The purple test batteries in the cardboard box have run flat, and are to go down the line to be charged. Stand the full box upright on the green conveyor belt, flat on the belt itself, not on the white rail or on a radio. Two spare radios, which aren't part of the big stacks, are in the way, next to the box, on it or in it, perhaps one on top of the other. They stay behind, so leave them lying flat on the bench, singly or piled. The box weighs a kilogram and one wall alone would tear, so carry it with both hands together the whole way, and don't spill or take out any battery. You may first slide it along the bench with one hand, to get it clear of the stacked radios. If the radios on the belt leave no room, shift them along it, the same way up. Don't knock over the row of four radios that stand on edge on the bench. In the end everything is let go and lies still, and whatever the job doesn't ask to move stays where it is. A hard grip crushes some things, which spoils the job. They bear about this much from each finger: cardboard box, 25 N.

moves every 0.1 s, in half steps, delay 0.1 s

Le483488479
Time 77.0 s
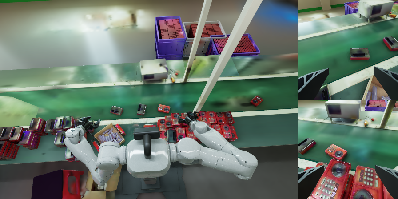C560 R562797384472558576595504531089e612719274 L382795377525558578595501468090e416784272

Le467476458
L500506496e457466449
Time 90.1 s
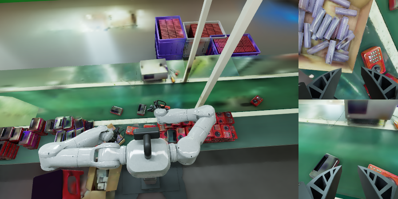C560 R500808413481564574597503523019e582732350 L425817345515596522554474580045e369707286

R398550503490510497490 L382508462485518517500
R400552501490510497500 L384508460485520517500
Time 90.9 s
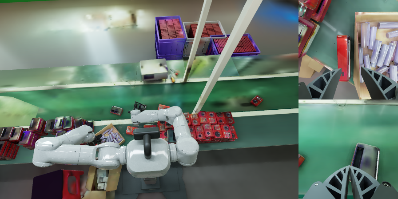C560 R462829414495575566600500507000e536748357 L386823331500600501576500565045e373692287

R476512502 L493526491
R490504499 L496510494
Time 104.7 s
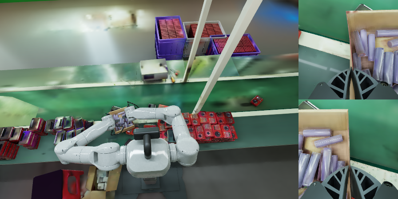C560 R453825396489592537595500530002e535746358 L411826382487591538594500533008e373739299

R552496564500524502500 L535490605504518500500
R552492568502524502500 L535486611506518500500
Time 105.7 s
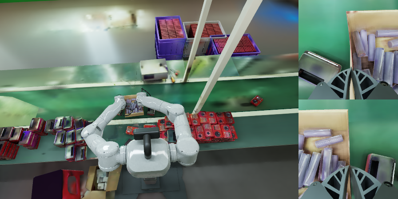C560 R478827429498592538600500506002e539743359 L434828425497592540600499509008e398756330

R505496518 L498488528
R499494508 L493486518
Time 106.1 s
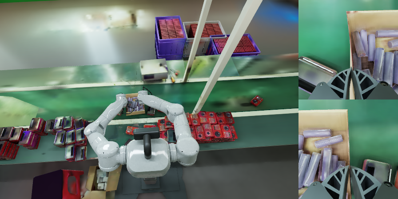C560 R480827432498592539600500505002e539743360 L436828428497591540600499509008e401756333

R496496502 L487488511
R496496502 L489488511
R496496502 L489490509
R496498500 L489492507
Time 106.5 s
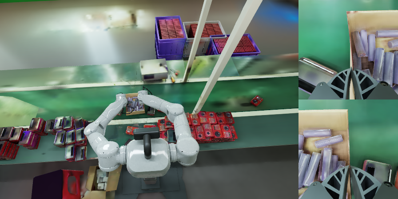C560 R480826432498592539600500505002e539743360 L436827429497591541600500509008e401756333

L492494505
L494496504
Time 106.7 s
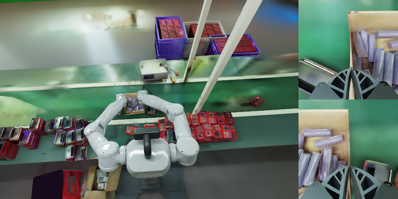C560 R480826432497592539600500506002e539742360 L436827429497591541600500509008e401756333

L496498502
L496498502
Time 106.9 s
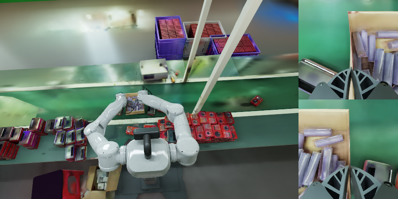C560 R479826432497592539600501506002e538743360 L436826429496591542600499510008e401756333

L496498502
L496498502
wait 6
R500518500 L496518500
R500534500 L496534500
R504550496 L500550496
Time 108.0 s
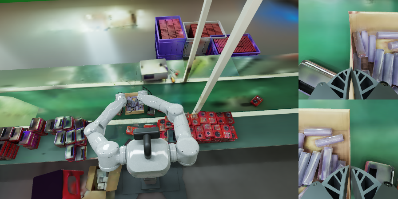C560 R479828433497592539600501506002e538743359 L435827430496591542600499510008e401756333

R506554498 L502556494
R506544498 L502546494
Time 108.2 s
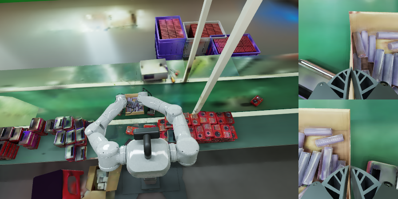C560 R479832433496592539600501506002e536745359 L435832430496591542600499510008e402757333

R506532496 L502534494
R506516498500502498528 L502520496500500500523
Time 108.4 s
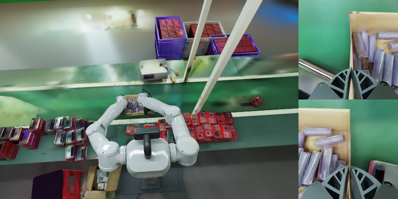C560 R479836432497592539600501506002e534747358 L435836430496591542600500510008e403758333

R504508498500502498528 L500512496500500500523
R498506496498500500517 L509508493498502498514
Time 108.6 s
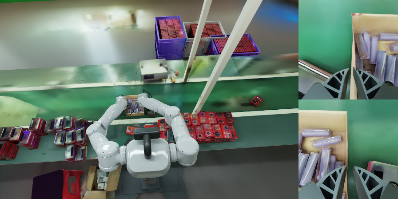C560 R480837433498592540600500505019e533747357 L433837431495590543599501511022e403758333

R492506493 L519508491
R489506491 L521508491
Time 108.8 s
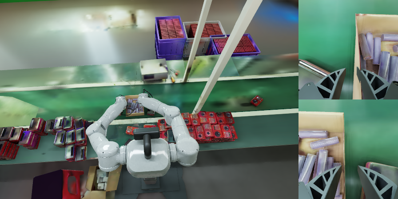C560 R481837434499592540600499504028e533747357 L432837431494590543599501511029e403758333

R489506491 L521508491
R493504491 L518506493
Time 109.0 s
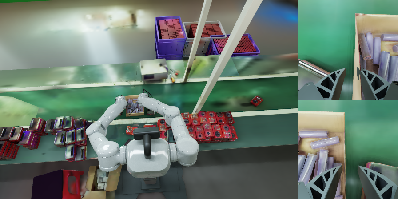C560 R481837434499592540600499504028e533747357 L433837431495590543599501511030e403758333

R495490488 L513490489
R497474484 L509474485
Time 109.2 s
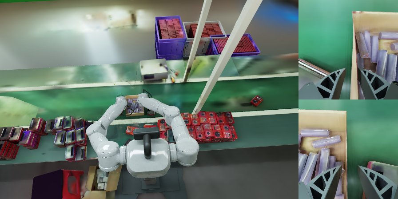C560 R480837432499592539600500505028e533747357 L434837430496591542599500510030e403758333

R501446482 L502450476
R502430474 L500434468
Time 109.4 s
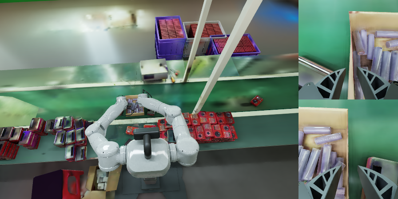C560 R480834430499592539600499505028e537746358 L435834428496591542600500510030e401758332

R500426468 L502430464
R500428466 L501432462
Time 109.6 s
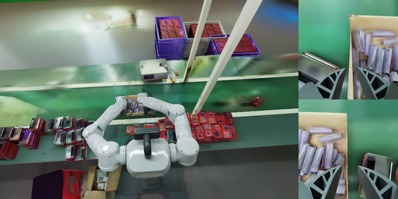C560 R480827427499592539600499505028e542744359 L435827424496591542600500510030e397757329

R500446474 L500450472
R499462484 L499464482
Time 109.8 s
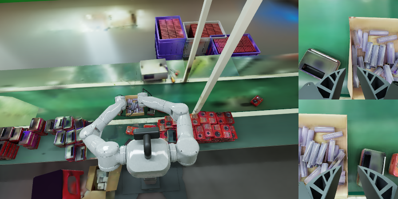C560 R480821423499592539600499505028e546742360 L436820420496591542600500510030e394756327

R501482492 L499484490e488486499
R500492502 L498494500e494488504
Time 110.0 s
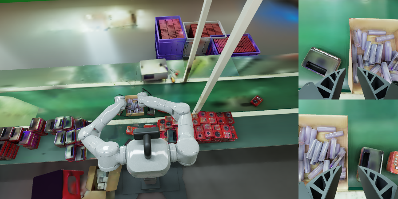C560 R480818422498592539600499505028e548741360 L436818418496591542600500510030e393755326

R502496502 L498498502
R502496502
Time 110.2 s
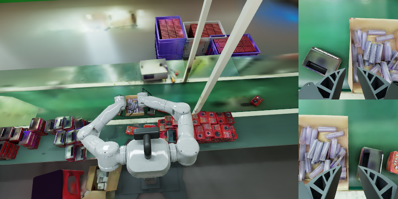C560 R480817421498592539600500505028e548740360 L436817418496591542600500510030e392754327

R502496504
R502496504
hold
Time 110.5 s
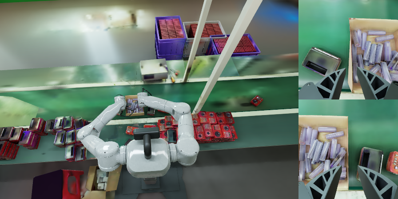C560 R480817422498592539600500505028e549740360 L436817418496591542600500510030e392754327

hold
hold
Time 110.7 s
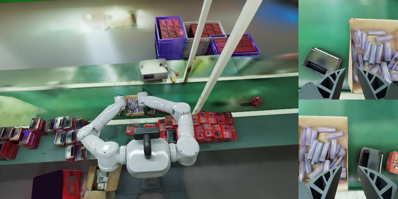C560 R480817422498592539600500505028e549740360 L436817418496591542600500510030e392754327

hold
hold
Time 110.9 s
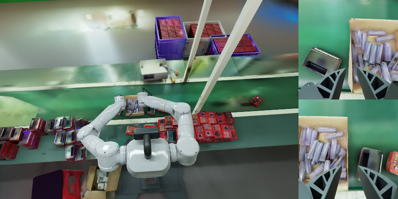C560 R480817422498592539600500505028e549740360 L436817418496591542600500510030e392754327

hold
hold
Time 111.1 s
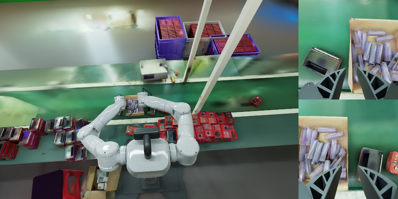C560 R480817422498592539600500505028e549740360 L436817418496591542600500510030e392754327

hold
hold
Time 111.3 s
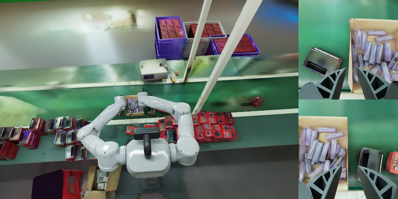C560 R480817422498592539600500505028e549740360 L436817418496591542600500510030e392754327

hold
hold
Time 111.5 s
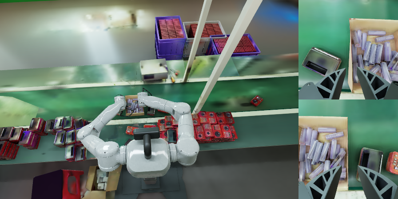C560 R480817422498592539600500505028e549740360 L436817418496591542600500510030e392754327

hold
hold
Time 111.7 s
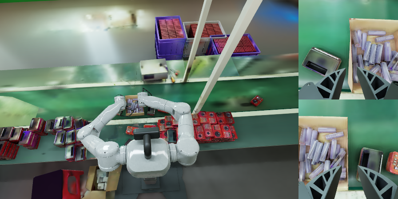C560 R480817422498592539600500505028e549740360 L436817418496591542600500510030e392754327

done
